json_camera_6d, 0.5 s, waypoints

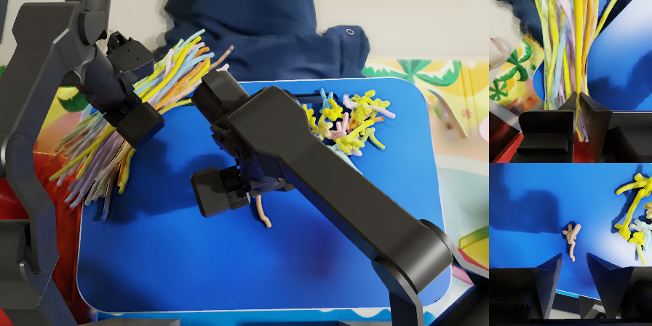R 24 41 651, 1 33 95, 95 -31 10, 38. L -199 -81 709, 6 29 96, 71 66 -24, 2. Camera 708, -2 -28 -96
{"right": {"position": [0.024, 0.041, 0.651], "rotation": [-0.324, -0.893, 0.311, 0.946, -0.310, 0.096], "gripper": 0.038}, "left": {"position": [-0.199, -0.081, 0.709], "rotation": [0.700, -0.696, 0.162, 0.712, 0.659, -0.243], "gripper": 0.002}}

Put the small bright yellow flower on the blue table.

{"right": {"position": [0.077, -0.029, 0.649], "rotation": [0.216, -0.949, 0.231, 0.971, 0.185, -0.149], "gripper": 0.039}, "left": {"position": [-0.205, -0.091, 0.680], "rotation": [0.698, -0.699, 0.158, 0.714, 0.658, -0.239], "gripper": 0.031}}
